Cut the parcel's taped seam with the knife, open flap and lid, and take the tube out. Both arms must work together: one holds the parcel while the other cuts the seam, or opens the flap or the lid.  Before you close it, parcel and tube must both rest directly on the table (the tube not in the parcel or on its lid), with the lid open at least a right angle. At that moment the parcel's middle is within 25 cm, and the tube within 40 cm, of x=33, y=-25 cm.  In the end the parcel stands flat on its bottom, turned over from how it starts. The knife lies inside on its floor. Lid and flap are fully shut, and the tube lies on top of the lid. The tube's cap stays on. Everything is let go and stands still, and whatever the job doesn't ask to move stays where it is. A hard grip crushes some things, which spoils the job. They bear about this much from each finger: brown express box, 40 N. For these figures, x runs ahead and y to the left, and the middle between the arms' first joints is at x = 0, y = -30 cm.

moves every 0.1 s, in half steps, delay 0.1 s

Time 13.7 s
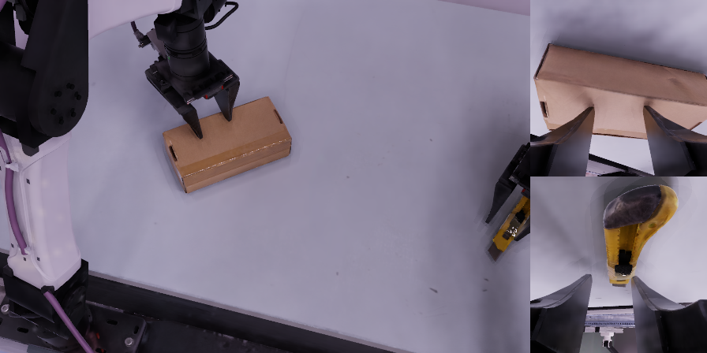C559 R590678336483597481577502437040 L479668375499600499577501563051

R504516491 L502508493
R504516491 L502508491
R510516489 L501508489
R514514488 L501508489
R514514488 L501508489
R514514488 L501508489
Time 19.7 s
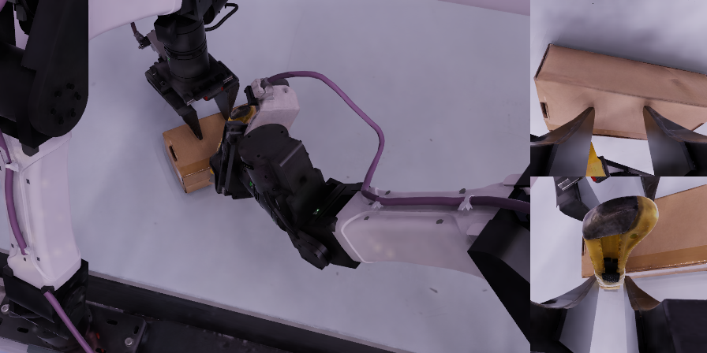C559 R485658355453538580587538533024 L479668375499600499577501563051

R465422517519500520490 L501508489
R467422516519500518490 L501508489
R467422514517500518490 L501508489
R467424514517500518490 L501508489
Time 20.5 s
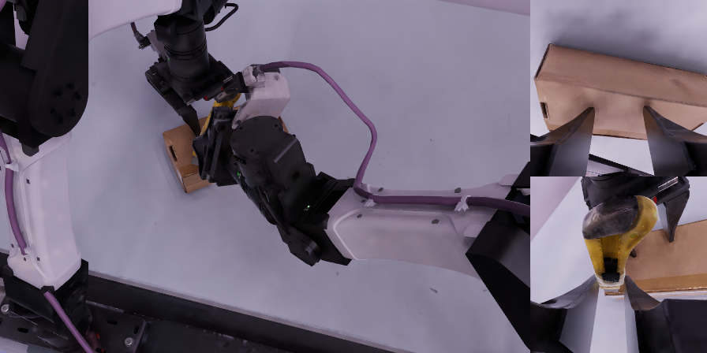C559 R480650358450528582584541537024 L479668375499600499577501563051

R502492500 L501508489
R502492500 L501508489
R502494500 L501508489
R502494500 L501508489
R502494500 L501508489
R502494500 L501508489
R502494500 L501508489
R502494500 L501508489
R502496500 L501508489
L501508489
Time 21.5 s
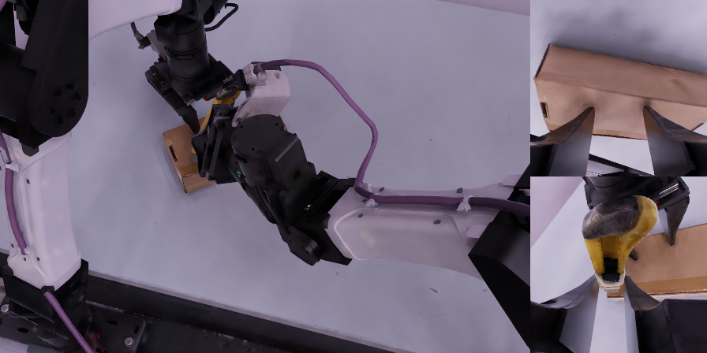C559 R480648358450526583583541537024 L479668375499600499577501563051

R502504500 L501508489
R502506500 L501508489
R502506500 L501508489
R500504500 L501508489
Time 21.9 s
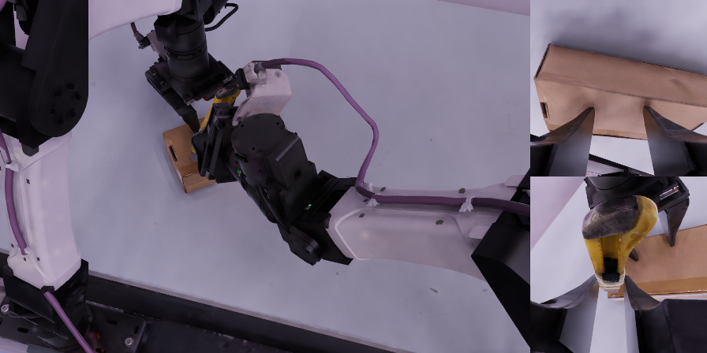C559 R480648358450526583583541537024 L479668375499600499577501563051

L501508489
L501508489
L501508489
L501508489
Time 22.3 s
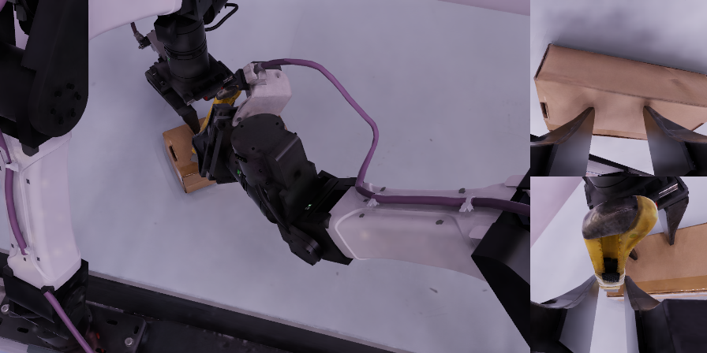C559 R480648358450527583583541537024 L479668375499600499577501563051

R500508500 L501508489
R502514501 L501508489
R502520501 L501508489
R502526501 L501508489
R502532501 L501508489
R505538503 L501508489
R507542502 L501508489
R508546500 L501508489
R510550500 L501508489
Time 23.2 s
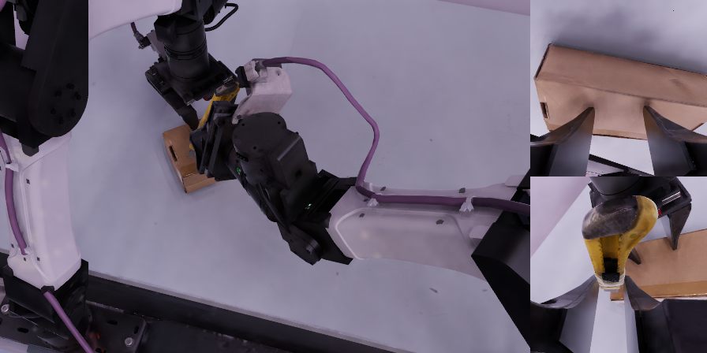C559 R479647358449524583582543538024 L479668375499600499577501563051

R510554498497500495490 L501508489
R510554498497500495490 L501508489
R510556498495500495490 L501508489
R510554498494500493490 L501508489
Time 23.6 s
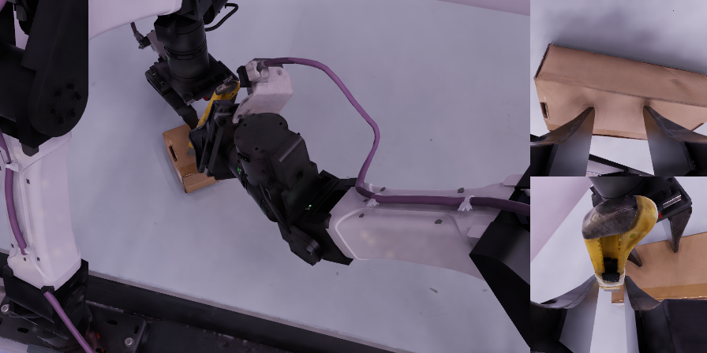C559 R479647358449523583582543538024 L479668375499600499577501563051

R508538498497500495490 L501508489
R504512499 L501508489
R498492500 L501508489
R496488501 L501508489
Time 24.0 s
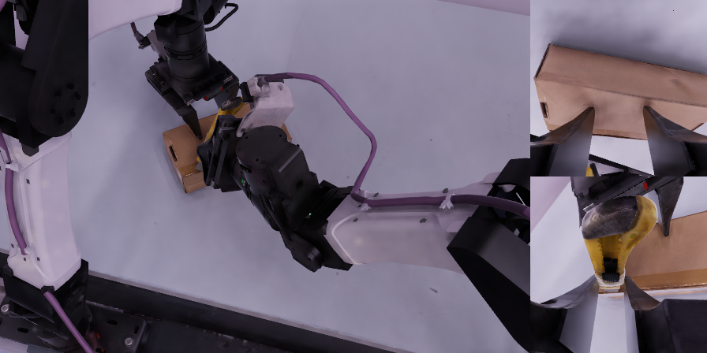C559 R481654358450527582583541537024 L479668375499600499577501563051

R498492500 L501508489
R498494500 L501508489
R500496500 L501508489
R500494500 L501508489
R500496500 L501508489
R498494500 L501508489
R500494498 L501508489
R500496500 L501508489
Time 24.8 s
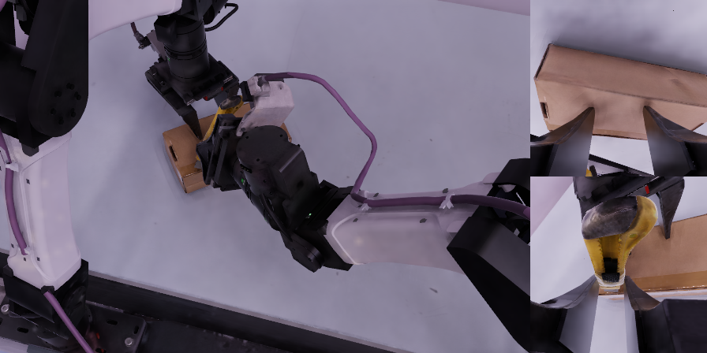C559 R481654358450526583583541537024 L479668375499600499577501563051

R498496500 L501508489
R498494500 L501508489
R500496500 L501508489
R500496500 L501508489
R500496500 L501508489
R500496500 L501508489
R500496500 L501508489
R500500500 L501508489
R500506498 L501508489
R498510499 L501508489
R500514500 L501508489
R496518501 L501508489
R492522502 L501508489
R490526500 L501508489
R486532501 L501508489
R490536500 L501508489
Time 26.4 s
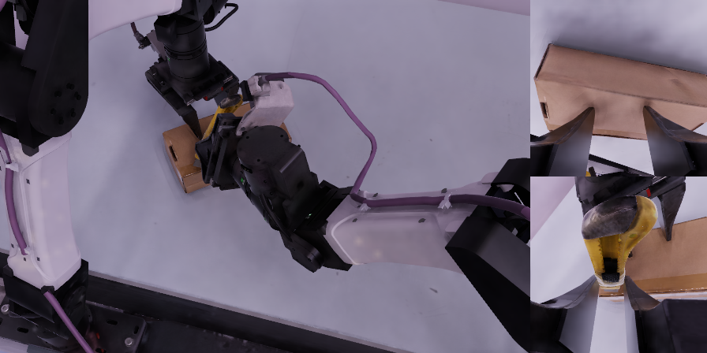C559 R480654358450525583583542537024 L479668375499600499577501563051

R492536500 L501508489
R493540498 L501508489
R495540495 L501508489
R497540495495500495490 L501508489
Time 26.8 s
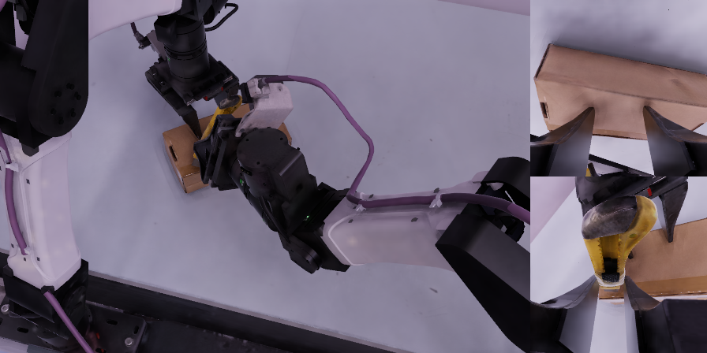C559 R480654359449523583582543538024 L479668375499600499577501563051

R497540495495500495490 L501508489
R497540495494500493490 L501508489
R499540494494500493490 L501508489
R499540494494500493490 L501508489
R499540494494500493490 L501508489
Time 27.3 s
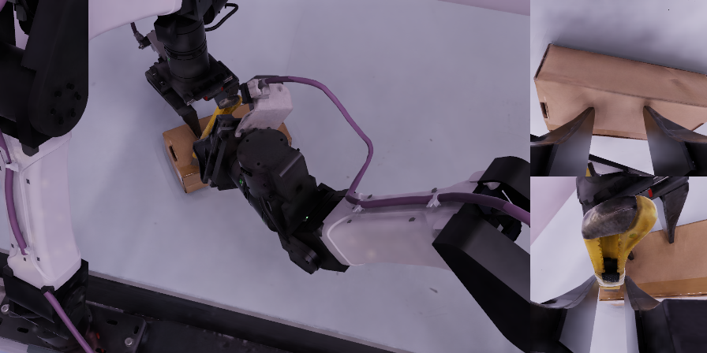C559 R479654359449522583582543538024 L479668375499600499577501563051

R500538492492500492490 L501508489
R502538491492500492490 L501508489
R504538491491500490490 L501508489
R506538490491500490490 L501508489
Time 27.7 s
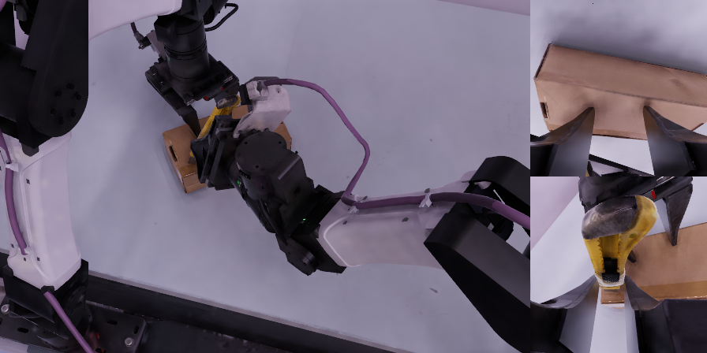C559 R478654360449520584581544539024 L479668375499600499577501563051

R506536490491500490490 L501508489
R506536490489500490490 L501508489
R506536490489498490490 L501508489
R510522491489498490490 L501508489
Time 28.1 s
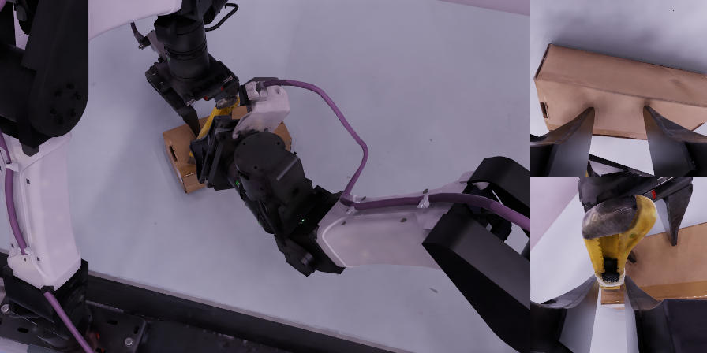C559 R478654360450520584582543538024 L479668375499600499577501563051

R514508490489498490490 L501508489
R518494489489498490490 L501508489
R522480488490498492490 L501508489
R519474495492498492490 L501508489
R515468502494498493490 L501508489
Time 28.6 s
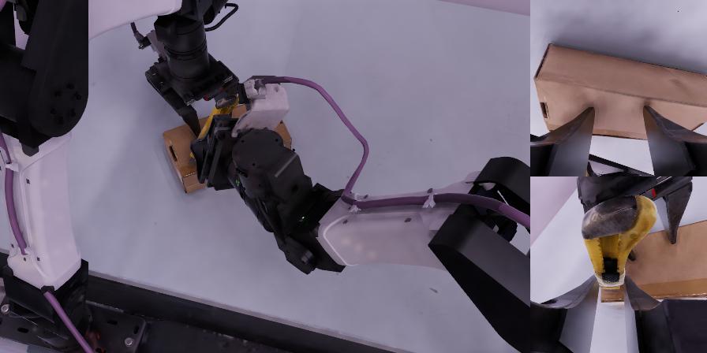C559 R479654359450523583582542537024 L479668375499600499577501563051

R513474503 L501508489
R512478499 L501508489
R513484495 L501508489
R515486492 L501508489
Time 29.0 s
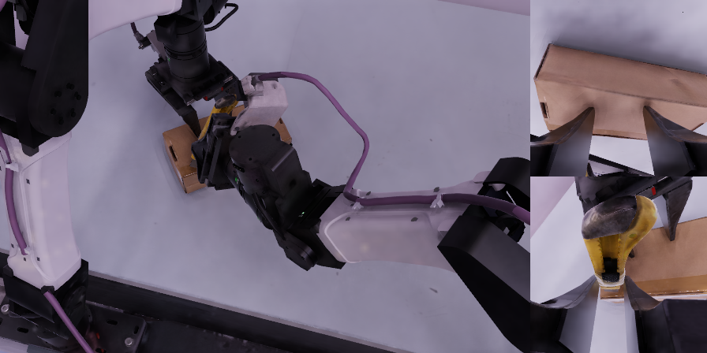C559 R479654359450526583583541537024 L479668375499600499577501563051

R515486492 L501508489
R517486494 L501508489
R517486496 L501508489
R517486496 L501508489
R517486496 L501508489
R517486496 L501508489
R516486496 L501508489
R510486498 L501508489
R503480505 L501508489
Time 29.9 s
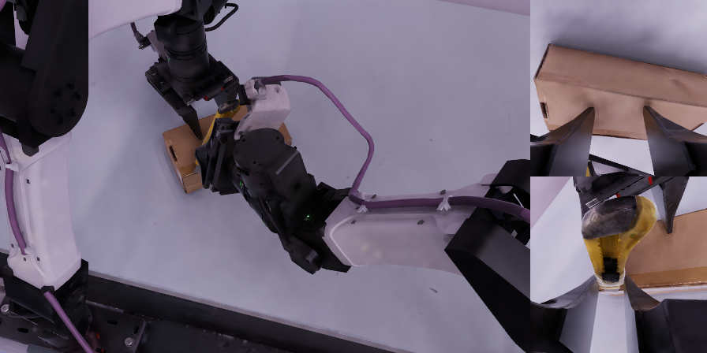C559 R481656357450530581584540537024 L479668375499600499577501563051

R497464511506502509490 L501508489
R491452515509502512490 L501508489
R491454513509502512490 L501508489
R488460511509502512490 L501508489
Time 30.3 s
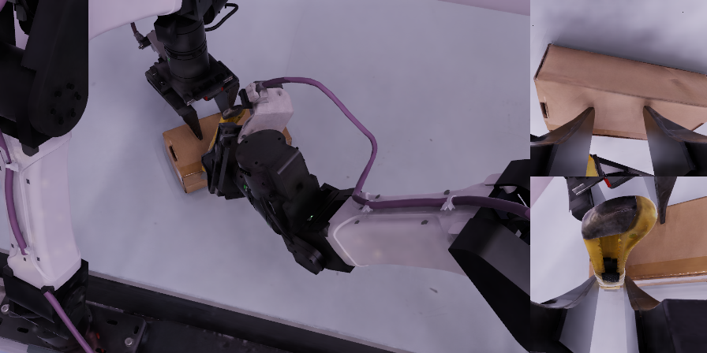C559 R482657356451532581585539536024 L479668375499600499577501563051

R488468511509502510490 L501508489
R490476509506502509490 L501508489
R492482508504502507490 L501508489
R493488506 L501508489
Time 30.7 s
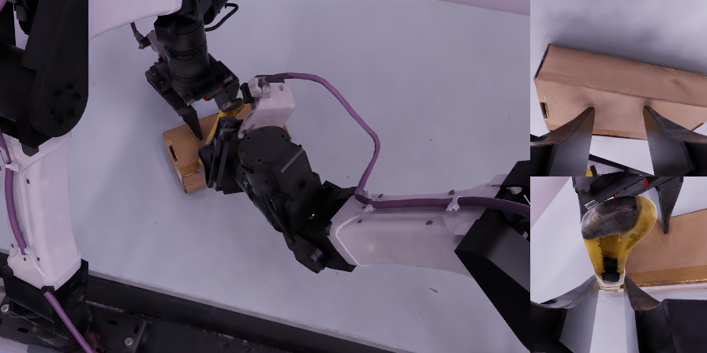C559 R481654357450528582583541537024 L479668375499600499577501563051

R495494505 L501508489
L501508489
R502506500 L501508489
R502508500 L501508489
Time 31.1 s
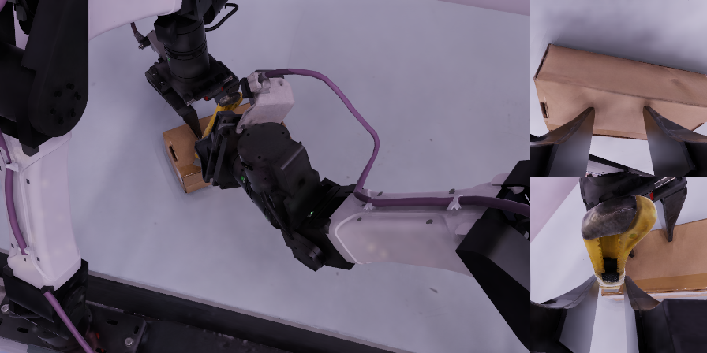C559 R480652358449525582583542538024 L479668375499600499577501563051

R502510500 L501508489
R501510498 L501508489
R501510498 L501508489
R501510498 L501508489
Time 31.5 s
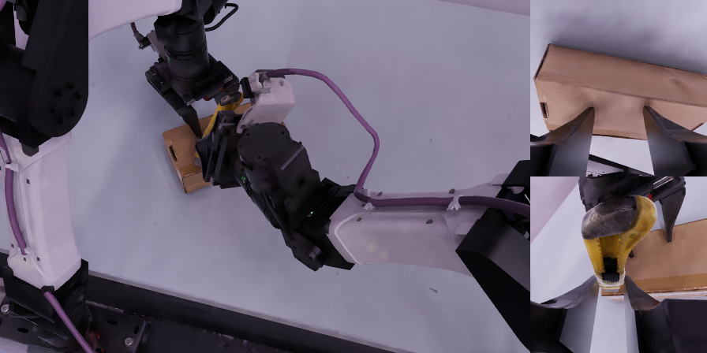C559 R481652358450525583583542537024 L479668375499600499577501563051

R501516498 L501508489
R501520498 L501508489
R501526498 L501508489
R501534498 L501508489
R501540498 L501508489
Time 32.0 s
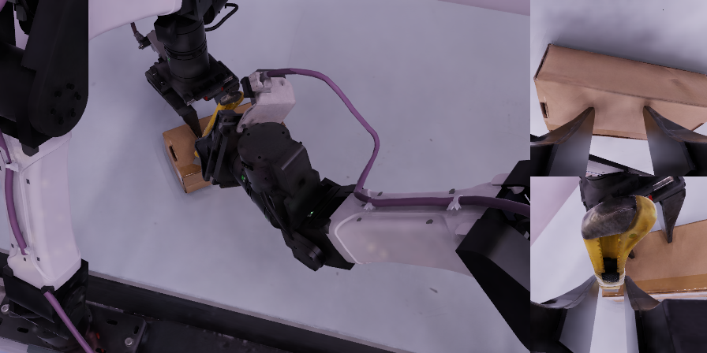C559 R480651358450525583582543537024 L479668375499600499577501563051

R503550497497500495490 L501508489
R501552496496498493490 L501508489
R499548496497498495490 L501508489
R495546497497498495490 L501508489
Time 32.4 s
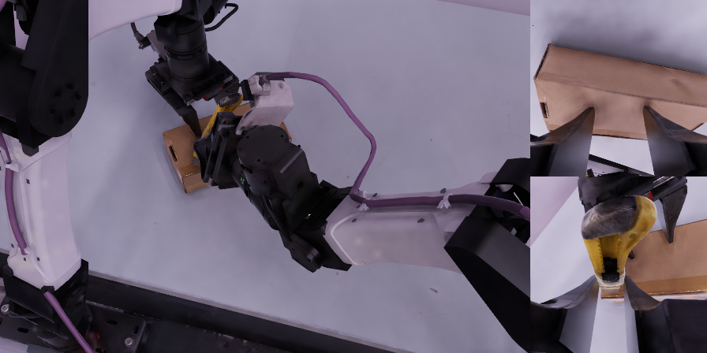C559 R480653359450524583582543538024 L479668375499600499577501563051

R493544496497500495490 L501508489
R495544495497500495490 L501508489
R498548492496500493490 L501508489
R500554490496498491490 L501508489
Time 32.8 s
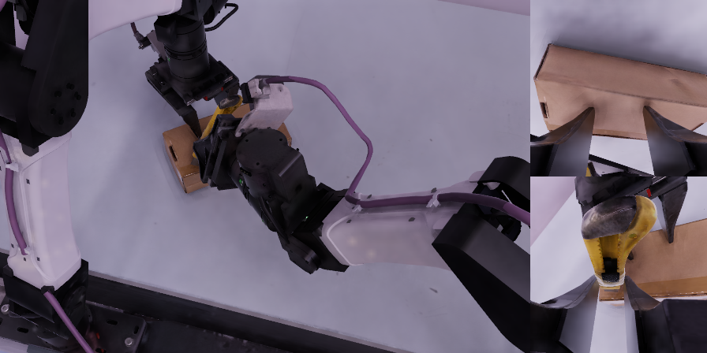C559 R479654359450522584582544537024 L479668375499600499577501563051

R499552488494498491490 L501508489
R501552485493498489490 L501508489
R501552485493498489490 L501508489
R502552485493498487490 L501508489
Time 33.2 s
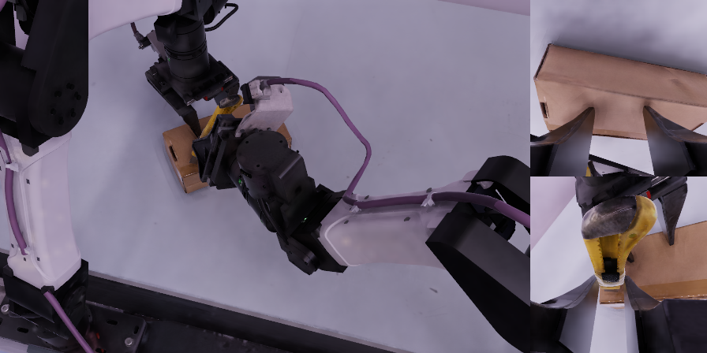C559 R479654360450521584582544537024 L479668375499600499577501563051

R502552485493496487490 L501508489
R502552485491496488490 L501508489
R502552485491496488490 L501508489
R504552484491496488490 L501508489
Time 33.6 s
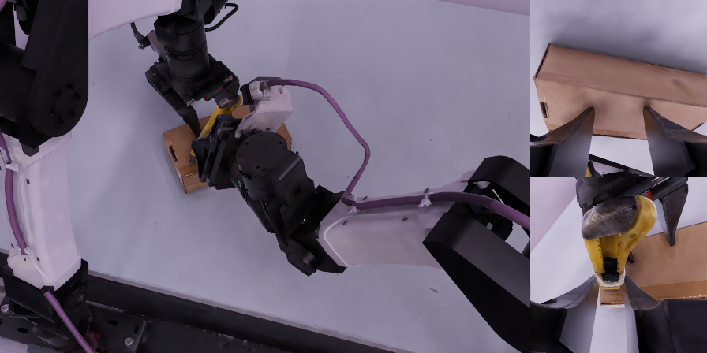C559 R479654360450520584581545538024 L479668375499600499577501563051

R504550484491496488490 L501508489
R506550484490496486490 L501508489
R507548486488496486490 L501508489
R509548485488496486490 L501508489
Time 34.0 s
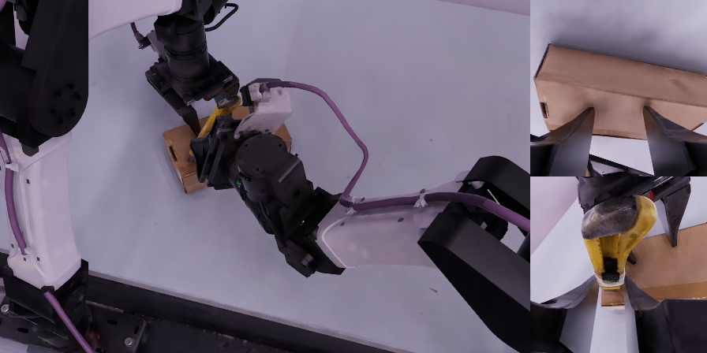C559 R478654360450519585581545538024 L479668375499600499577501563051

R509548485488496486490 L501508489
R513534484488498486490 L501508489
R517518485490498486490 L501508489
R521506485490498486490 L501508489
R523490484488498486490 L501508489
R520484491490498486490 L501508489
R516480498491498488490 L501508489
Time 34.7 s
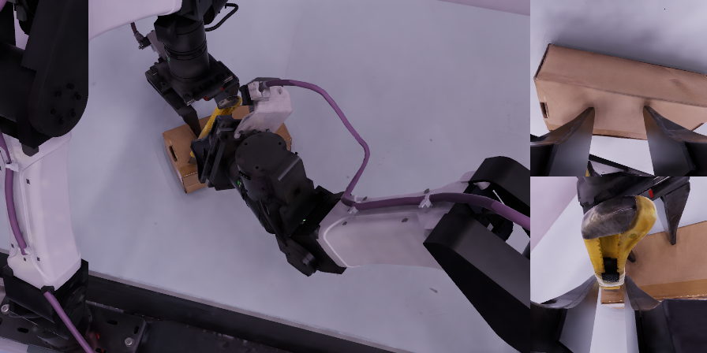C559 R479654359450521584582544537024 L479668375499600499577501563051

R512484499496498493490 L501508489
R514490499497498495490 L501508489
R517494496 L501508489
R519498495 L501508489
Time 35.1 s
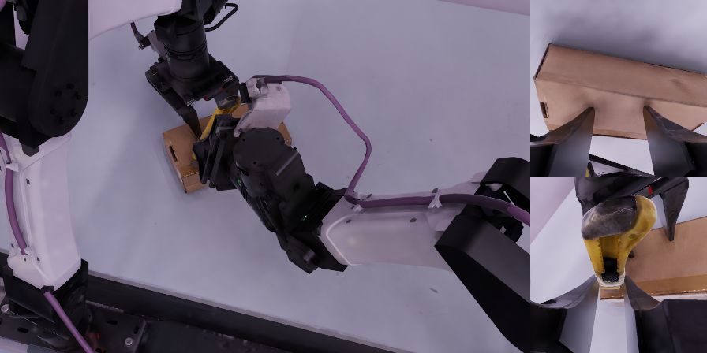C559 R479654359450524583582543537024 L479668375499600499577501563051

R519498495 L501508489
R519498495 L501508489
R519498495 L501508489
R519498495499500494490 L501508489
R516498496499500494490 L502508491
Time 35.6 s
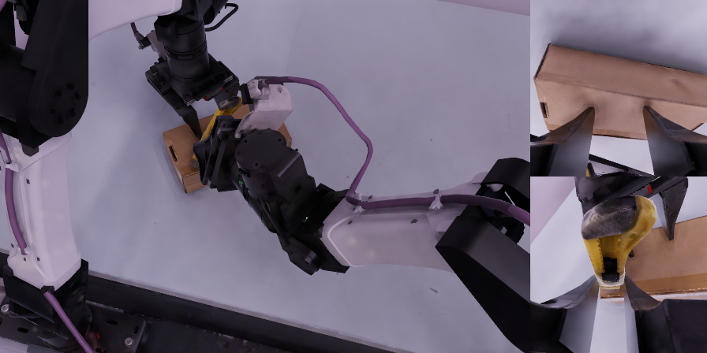C559 R480654358450524583582543537024 L479668375499600499577501563051

R510498498 L501508489
R507490502 L501508489
R505490503 L501508489
R505490503 L501508489
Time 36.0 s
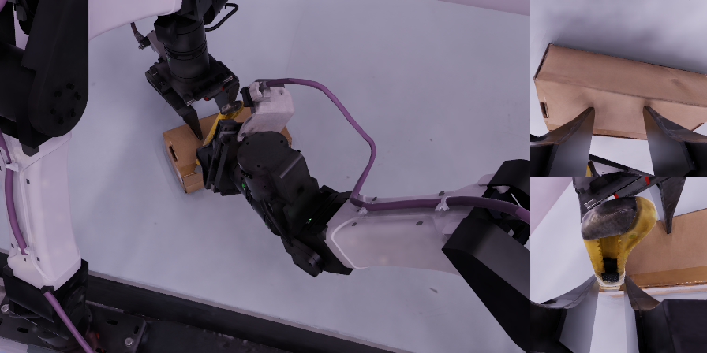C559 R481656357450527582583542537024 L479668375500600499577501563051

R500480508 L501508489
R490454517512500514490 L501508489
R484444520513502517490 L501508489
R484446518513502517490 L501508489
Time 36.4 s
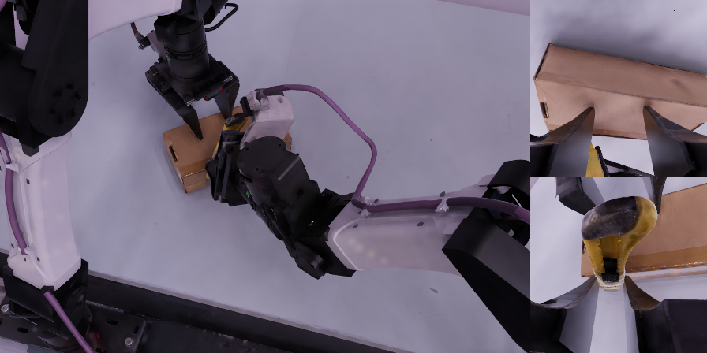C559 R483661355452535580586537536024 L479668375500600499577501563051

R483448515513500517490 L501508489
R483450513512500516490 L501508489
R484458510509500512490 L501508489
R490466509506500509490 L501508489
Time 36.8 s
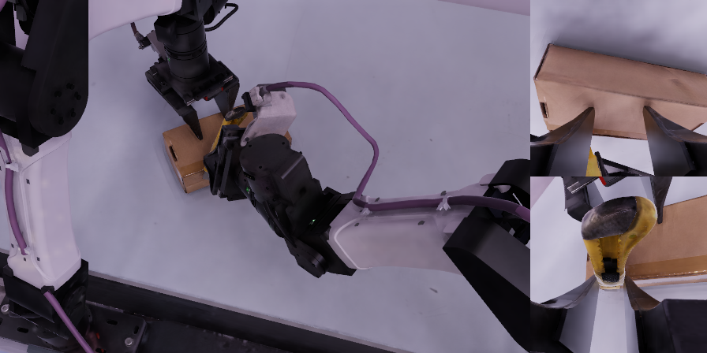C559 R482658357451530582584539537024 L479668375500600499577501563051

R493476506504500507490 L501508489
R496490501 L501508489
L501508489
R501508498 L501508489
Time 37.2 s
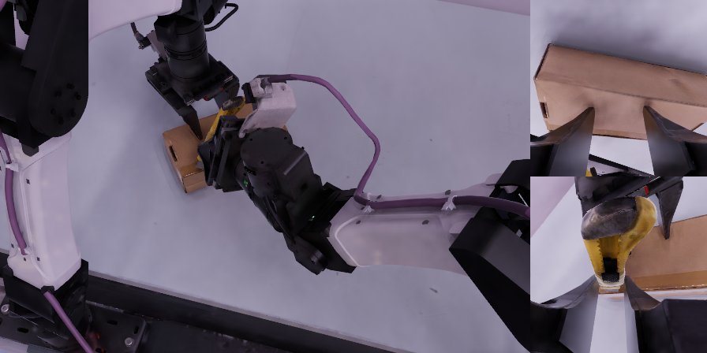C559 R481653358449525583583541538024 L479668375500600499577501563050

R501510498 L501508489
R501510498 L501508489
R501510498 L501508489
R501510498 L501508489
R501516498 L501508489
R501520498 L501508489
R501526498 L501508489
R501532498 L501508489
R498536500 L501508489
R494540501 L501508489
R492548502495500495490 L501508489
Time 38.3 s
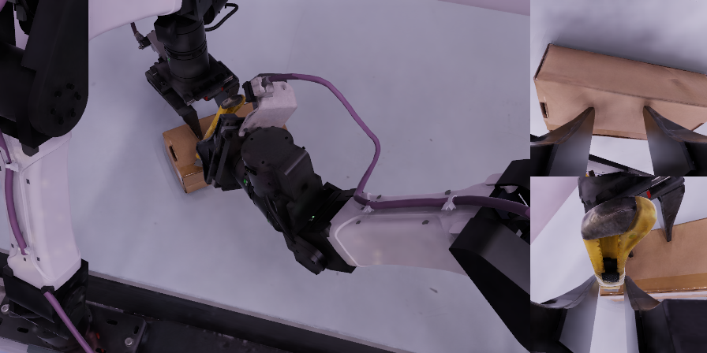C559 R481653358449524583582542538024 L479668375500600499577501563050

R490550502495500495490 L501508489
R490548500497500495490 L501508489
R491544498 L501508489
R493544498 L501508489
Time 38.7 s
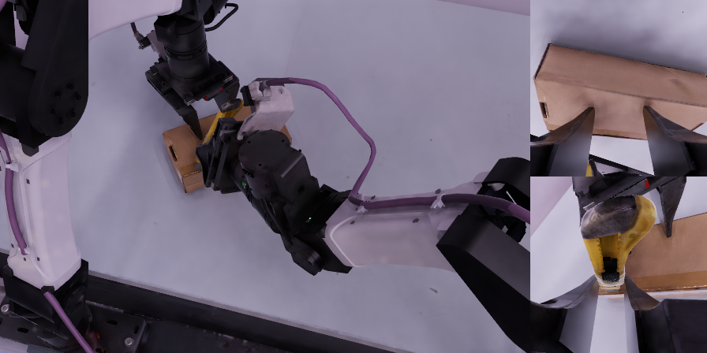C559 R480655358449525582582542538024 L479668375500600499577501563050

R496544499 L500508490
R498544499 L500508490
R500542498497502495490 L500508490
R499540496497502495490 L500508490
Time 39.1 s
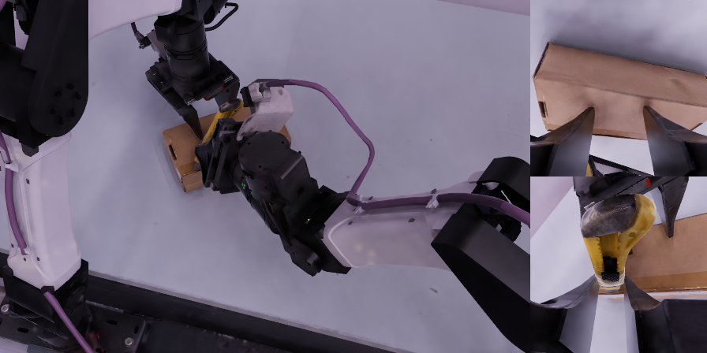C559 R480656358449524583582543538024 L479668375500600500577500563050

R499542496497502495490 L500508490
R499542496497502495490 L500508490
R499538496497502495490 L500508490
R503530497496502493490 L501508489
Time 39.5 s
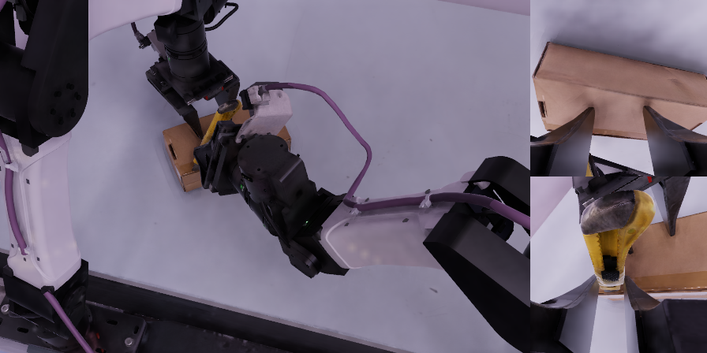C559 R479657359449523583582543538025 L479668375500600500577500563050

R505532495494500491490 L501508489
R505530495494500491490 L500508490
R505530495494500491490 L501508489
R505530495494500491490 L501508489
R516528500494500491490 L501508489
R529524507494500491490 L501508489
R549524515494500491490 L500508490
R563522520494500491490 L501508489
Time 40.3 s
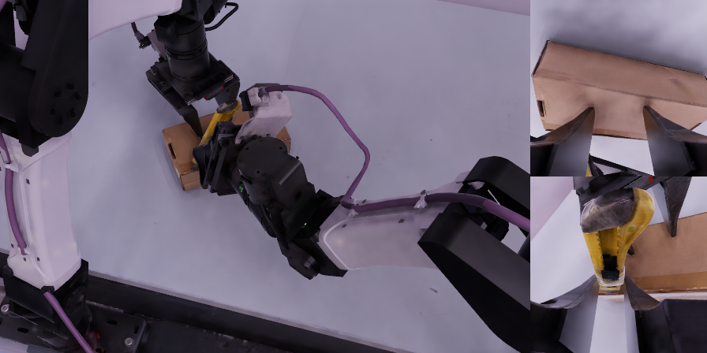C559 R479657359449522583581544539025 L479668376500600500577500563050

R583520527494500491490 L501508489
R601520535495504489490 L500508490
R615520539495508487490 L500508490
R614518536496506484490 L500508490
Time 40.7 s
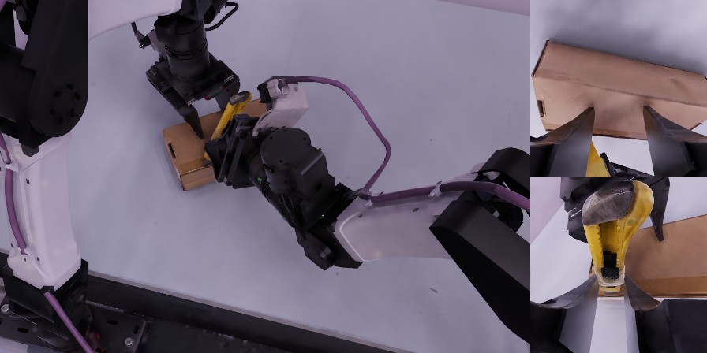C559 R485657362446521581579547540025 L479668376500600500577500563050

R609516531496504484490 L499508488
R606516527496504484490 L499508488
R603514524496502484490 L499508488
R598510521497500486490 L499508488
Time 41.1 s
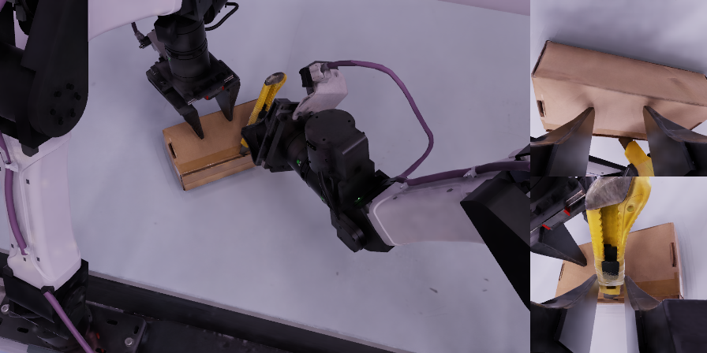C559 R498658369449523583581546537025 L480668376500600500577500563050

R573498513500498490490 L499508488
R554498503500496490490 L499508488
R523496476500496490490 L499508488
R501496454500496492490 L499508488
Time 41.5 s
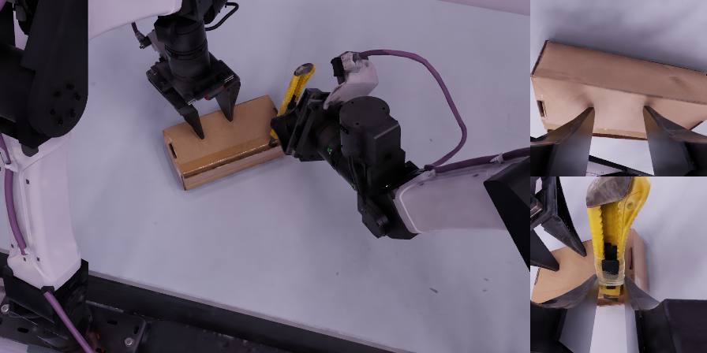C559 R507659373450524583582545535025 L480668376500600500577499563050

R487498441500496492490 L499508488
R476496438500496494490 L499508488
R467494440503496495490 L500508490
R466492445 L498508490
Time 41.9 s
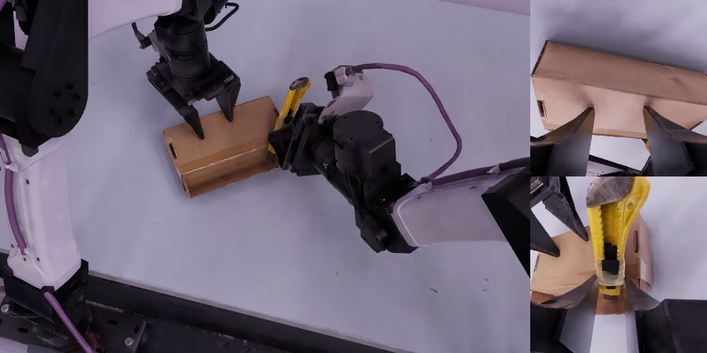C559 R505662367450528582583543536025 L480668375501600500577500563050

R476496454 L498508490
R486500460 L498508492
R498496474505502503490 L498508492
R504504484 L498508492
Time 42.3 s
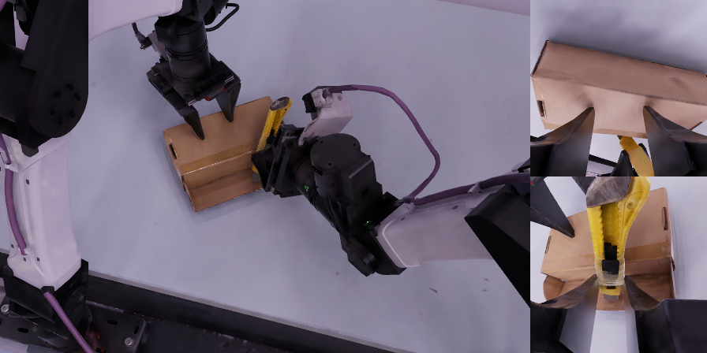C559 R500664360449528581583541537025 L480668375500600500578500563050

R508510492 L498508492
R508516492 L498506492
R508522490 L498506492
R508520490 L498506492
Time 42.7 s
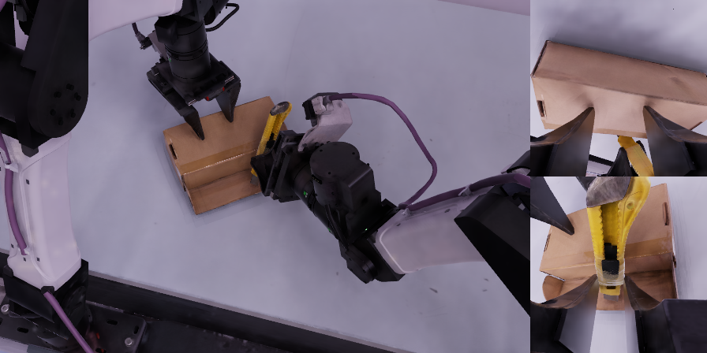C559 R500665360450527582583541537025 L480668375500600500578500563050

R506518492 L498506492
R506518492 L498508492
R506520490 L498506492
R509520487 L498506492
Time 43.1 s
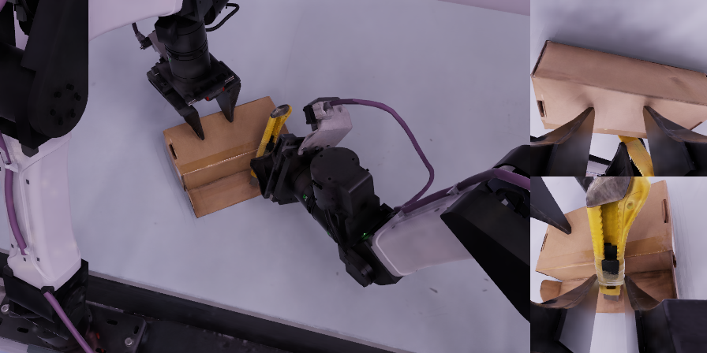C559 R499667360449524583582542538025 L480668375500600500578500563050

R509520487 L498506492
R511520485495500495490 L498506492
R511520485495500495490 L498506492
R511520485495500495490 L498506492
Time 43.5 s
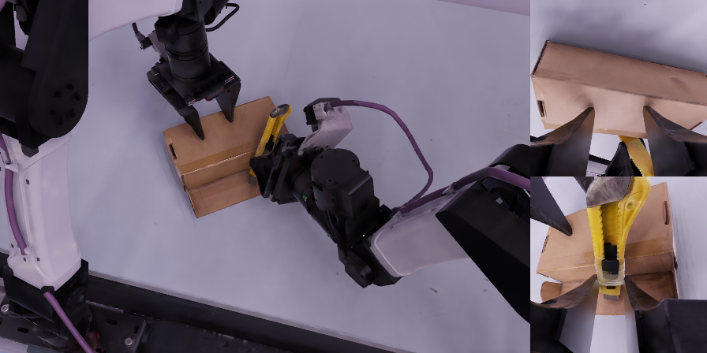C559 R499667360449523583582543538025 L480668375500600500578500563050

R511520487495500495490 L498506492
R509520487494500493490 L498506492
R508520490494500493490 L498506492
R506518490494500493490 L498506492
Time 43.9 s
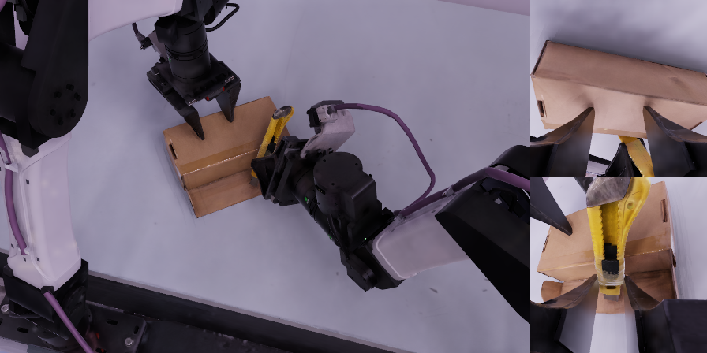C559 R500667360449522583582544538025 L480668375500600500578500563050

R506520490494500493490 L498506492
R504518493494500493490 L498506492
R504518493494498493490 L498506492
R504518493494498493490 L498506492
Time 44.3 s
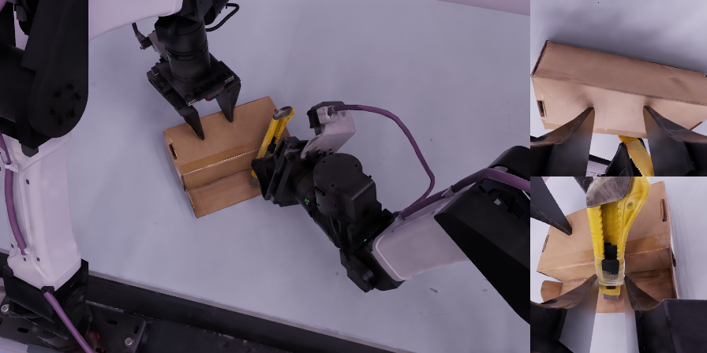C559 R500667360450522584582543538024 L480668375500600500578500563050

R504518493494498493490 L498506492
R504528493494498493490 L498486490512498507490
R503536495494498493490 L498466490528496512490
R503534495495498495490 L497464478541492517485
R503534495495498495490 L498460476551492516491
